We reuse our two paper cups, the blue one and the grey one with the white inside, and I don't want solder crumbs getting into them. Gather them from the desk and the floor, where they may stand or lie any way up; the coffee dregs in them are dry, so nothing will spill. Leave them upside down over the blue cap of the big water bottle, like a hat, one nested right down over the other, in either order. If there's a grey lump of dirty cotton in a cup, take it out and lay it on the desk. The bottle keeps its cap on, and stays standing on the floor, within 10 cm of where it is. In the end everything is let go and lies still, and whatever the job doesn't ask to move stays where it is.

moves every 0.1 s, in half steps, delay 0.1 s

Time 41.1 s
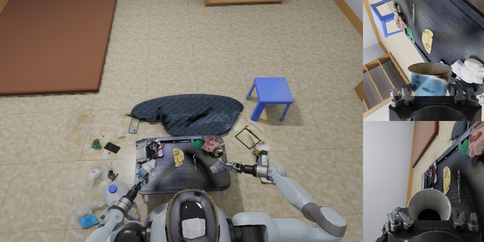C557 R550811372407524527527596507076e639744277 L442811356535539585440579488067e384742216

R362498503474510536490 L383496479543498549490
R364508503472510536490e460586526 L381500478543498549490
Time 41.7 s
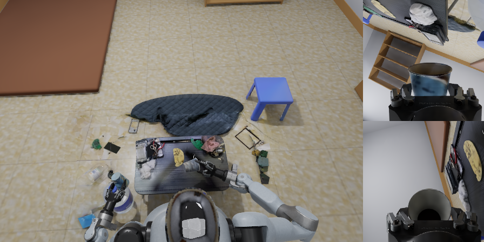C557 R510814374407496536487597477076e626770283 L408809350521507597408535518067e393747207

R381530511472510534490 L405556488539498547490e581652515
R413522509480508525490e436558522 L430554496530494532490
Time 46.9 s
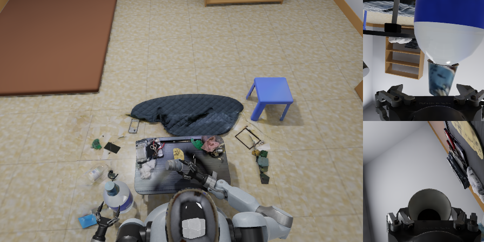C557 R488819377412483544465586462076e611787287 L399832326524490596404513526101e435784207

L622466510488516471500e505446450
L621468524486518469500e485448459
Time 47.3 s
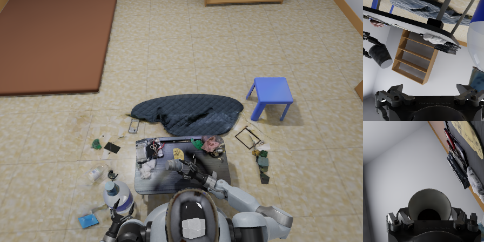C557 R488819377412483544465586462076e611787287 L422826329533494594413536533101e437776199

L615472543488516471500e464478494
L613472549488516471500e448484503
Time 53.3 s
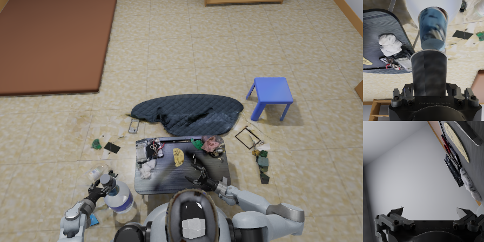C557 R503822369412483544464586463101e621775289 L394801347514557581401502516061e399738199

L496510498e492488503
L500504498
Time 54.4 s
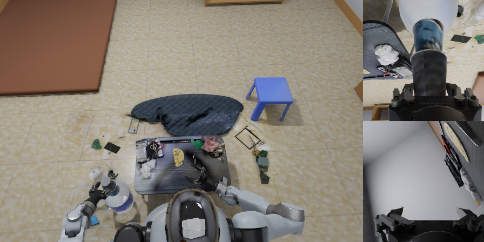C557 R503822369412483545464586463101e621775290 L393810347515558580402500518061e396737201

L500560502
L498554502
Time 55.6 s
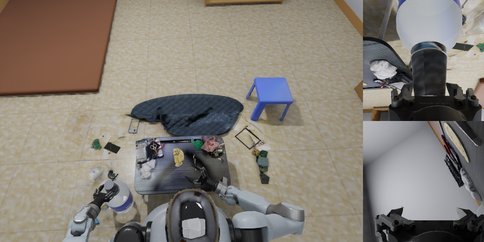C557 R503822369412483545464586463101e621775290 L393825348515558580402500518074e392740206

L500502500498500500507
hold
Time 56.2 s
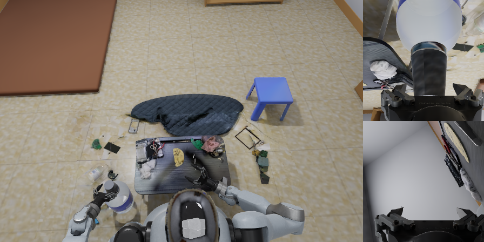C557 R503822369412483545464586463101e621775290 L393824347515559580402500518090e392739206

L488460439500498500508
L487450427500500502505
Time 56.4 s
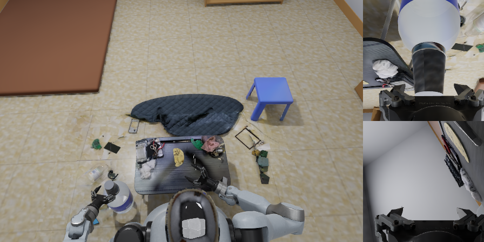C557 R503822369412483545464586463101e621775290 L392821343515558580402501518094e395737202

L484454433500500502507
L485462447500500502505
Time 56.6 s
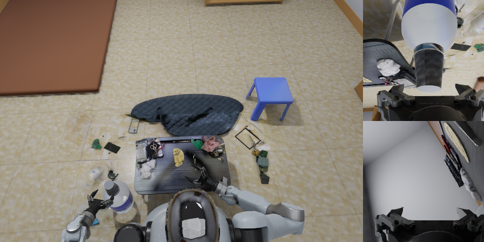C557 R503822369412483545464586463101e621775290 L391816336515558580402501518098e401732196

L494480472
L497494488
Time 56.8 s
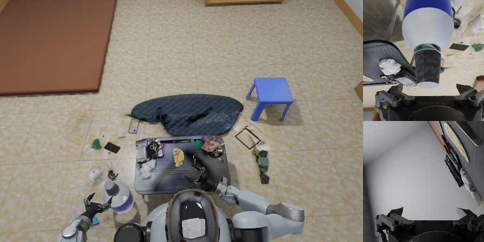C557 R503822369412483545464586463101e621775290 L390813331514558580402500518101e405729194

L502498498
hold
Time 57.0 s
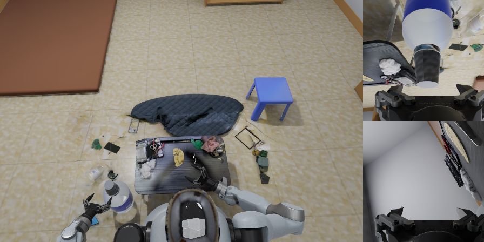C557 R503822369412483545464586463101e621775290 L390813331514558580402500518101e405729193

hold
hold
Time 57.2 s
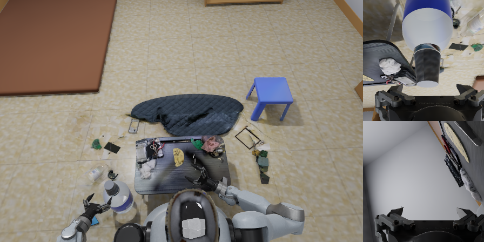C557 R503822369412483545464586463101e621775290 L390813331514558580402500518101e405729193

hold
hold
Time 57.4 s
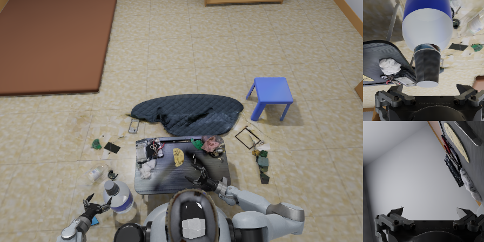C557 R503822369412483545464586463101e621775290 L390813331514558580402500518101e405728193

hold
hold
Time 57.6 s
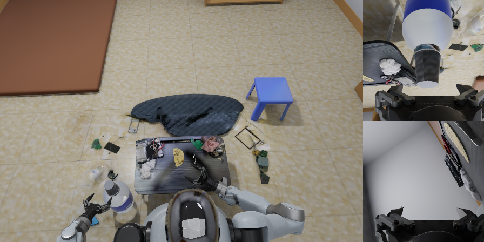C557 R503822369412483545464586463101e621775290 L390813330514558580402500518101e405728193

hold
hold
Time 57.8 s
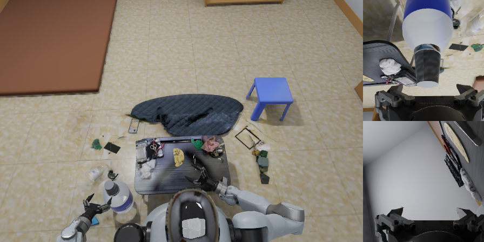C557 R503822369412483545464586463101e621775290 L390813330514558580402500518101e405728193

hold
hold
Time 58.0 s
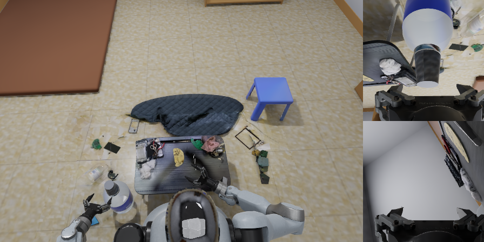C557 R503822369412483545464586463101e621775290 L390813330514558580402500518101e405728193

done
